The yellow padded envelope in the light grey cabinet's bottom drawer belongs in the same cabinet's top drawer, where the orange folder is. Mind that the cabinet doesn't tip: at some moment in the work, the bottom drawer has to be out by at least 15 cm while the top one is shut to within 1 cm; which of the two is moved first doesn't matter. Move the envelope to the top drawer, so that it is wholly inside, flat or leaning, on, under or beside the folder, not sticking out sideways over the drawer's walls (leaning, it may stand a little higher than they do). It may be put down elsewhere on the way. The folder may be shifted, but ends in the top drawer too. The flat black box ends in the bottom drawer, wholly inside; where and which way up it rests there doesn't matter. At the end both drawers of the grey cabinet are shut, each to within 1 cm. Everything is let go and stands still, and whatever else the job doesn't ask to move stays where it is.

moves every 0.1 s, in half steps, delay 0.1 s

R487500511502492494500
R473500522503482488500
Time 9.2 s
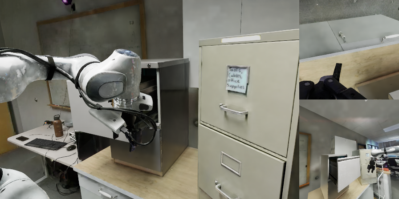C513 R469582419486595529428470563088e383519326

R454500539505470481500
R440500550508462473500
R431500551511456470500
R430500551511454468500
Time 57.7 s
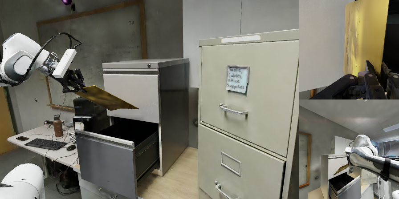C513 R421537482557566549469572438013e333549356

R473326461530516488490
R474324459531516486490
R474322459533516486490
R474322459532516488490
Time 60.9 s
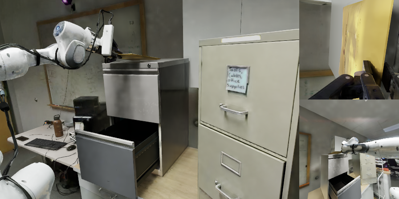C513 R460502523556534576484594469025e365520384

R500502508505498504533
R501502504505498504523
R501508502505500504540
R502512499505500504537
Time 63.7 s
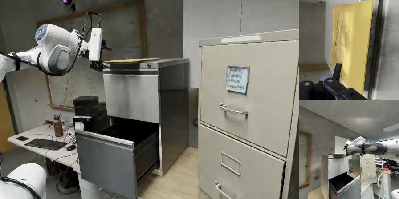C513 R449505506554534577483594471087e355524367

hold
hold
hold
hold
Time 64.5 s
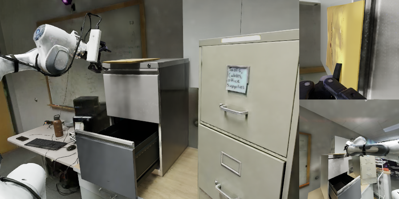C513 R448509505555537575481593468087e352526366

R451572447481526493500
R469552456488522492500
R473550455488522492500
R475554456486524492500
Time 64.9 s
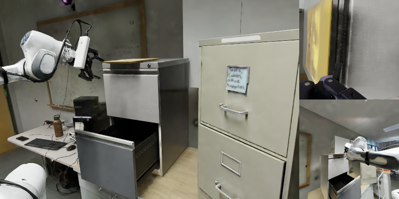C513 R439518498562543566479590461087e342536364

R470564452483524493500
R477548464487520494500
R475550464488520492500
R472554461485522494500
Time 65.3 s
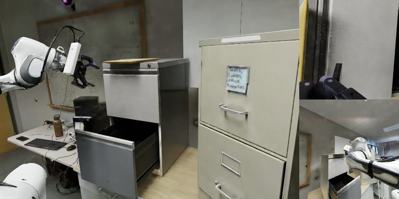C513 R434527492568547556476587456087e335546363

R466562457483524493500
R474548468487518494500
R471552469489516495500
R470560467487514496500
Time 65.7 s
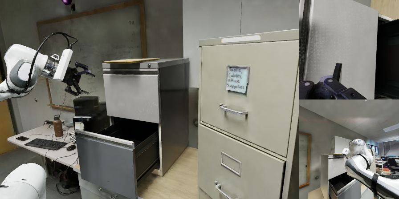C513 R429535486574550544473583452087e330555362

R462570464486516498500
R470556473490512497500
R469560479492508500500
R469568479491506502500e495522467
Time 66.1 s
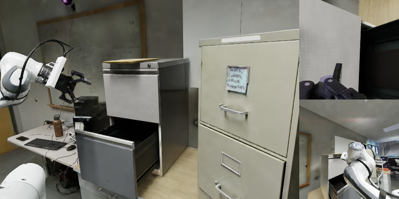C513 R424544481578552535470580448087e327562360

R466582480489504503500e499514460
R473564486493502502500
R472570490495498505500
R473576494496496507500
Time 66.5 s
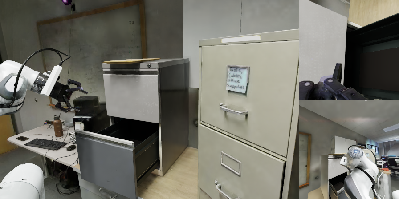C513 R420554478578554531467577446087e326565356

R470590496495496509500
R477574500497496510500e505498468
R476578504499492510500e507496467
R475582508501490513500
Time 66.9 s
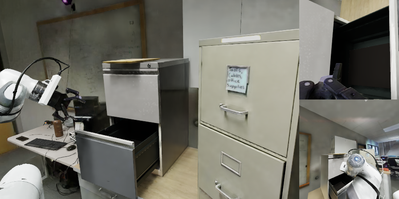C513 R416565476577557529466575443087e326567351

R471596513502486515500
R477576516503486513500
R478578519503486513500
R476584520504484516500
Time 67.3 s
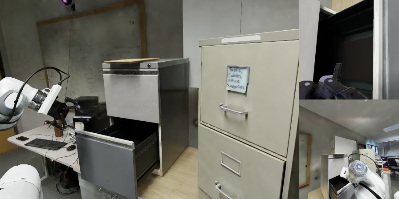C513 R413576475573561531464573441087e327568346

R473596523503484518500
R478578521504486516500e507488483
R476582518504486516500e509488484
R474586520503484518500
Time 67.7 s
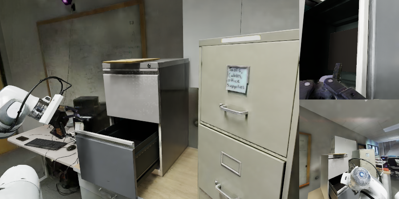C513 R410587476568565534463571440087e328568342

R472596519501482517500
R479576517501484513500
R477578516500484515500e509480490
R474584518501482517500e508476494
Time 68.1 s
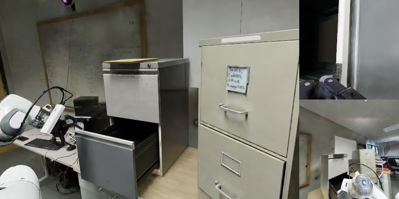C513 R407598477563568537462569439087e328569340

R472596519501480517500
R481574515503484513500
R483570516501486513500
R482570520503484513500
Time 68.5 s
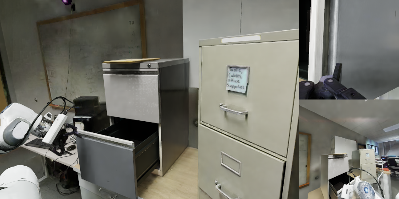C513 R403610478558571540461567437087e329569339

R490560526503486513500
R501548532504488509500
R511530536504490507500e500466546
R517520542505492505500e496470553
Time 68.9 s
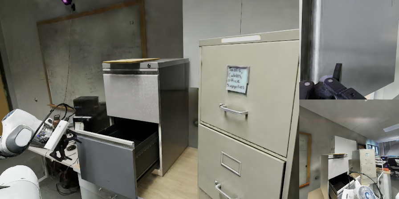C513 R402617480554573543461566436087e329566340

R520514545503494503500
R519512549503494503500
R517510559505492504500
R519510564508492502500
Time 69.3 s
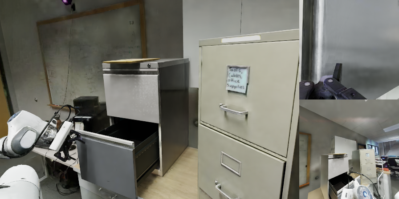C513 R405619483554572544462567437087e328565346

R526508572510492503500
R531508581512492501500
R541506597513492499500
R549506607515492498500
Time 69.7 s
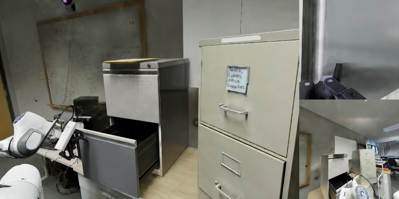C513 R408620489554570547463570439087e327564353

R541504597513494499500
R545502600515494500500e525446624
R546500602515492498500e533442626
R537500589515492500500
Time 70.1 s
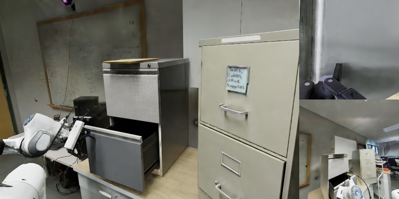C513 R415621500556565551466574442087e327563367

R540500594515492500500
R543498599516492500500
R537498589515492500500
R540498594515492500500
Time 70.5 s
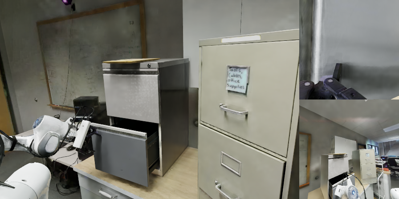C513 R421622511557560556469579446087e330559380

R543496599515492500500
R538494588515492500500
R542492593515494500500e593434613
R546490596516494500500
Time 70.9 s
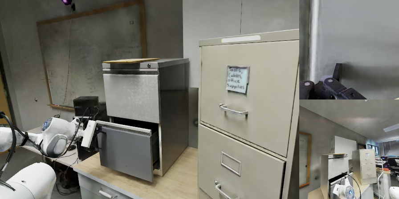C513 R427623521557556561473582450088e336557394

R538488586514494502500
R539482582514494502500e634416600
R537472577514494502500
R533472567512494501500
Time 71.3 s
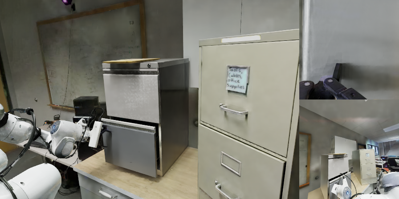C513 R432625531557551564475586455088e348551408

R524472555510496501500
R519472545510498501500
R516472538509498498500
R514476533507498498500
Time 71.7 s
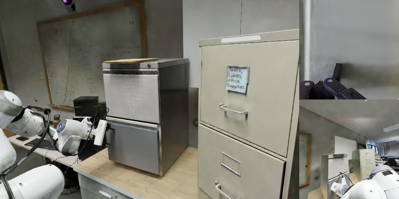C513 R436625538556550567475587457088e357547415

R516478532507498498500
R516478532507498498500
R516480532505498497500e518506518
R516480532e512508516
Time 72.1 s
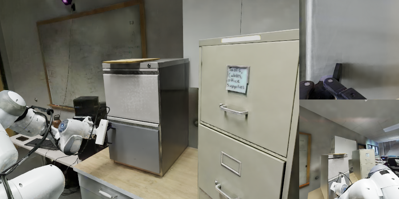C513 R437624540555549567475587457088e359547416

R516480532
R517484528
R516484523
R517486521
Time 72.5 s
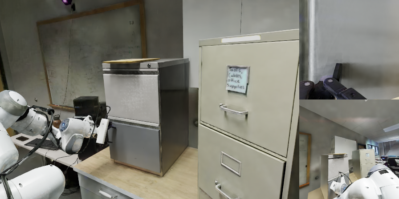C513 R437623542555549568475587458088e360547417

R515486521
R515486521
R515486521
R515488519
R513492514
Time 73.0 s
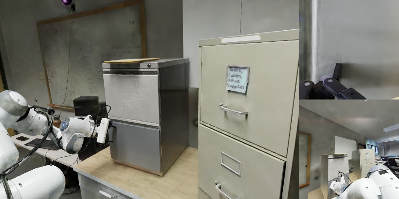C513 R438623543555548568475587458088e360547418

R509496507
R506498502
R506498502
R496494484
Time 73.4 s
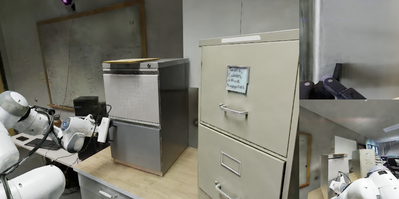C513 R438622544555548569475588459088e360548418

R485488467
R476484445
R467480426501502498500
R487478405494508498500e438484426
R510472393488514499500
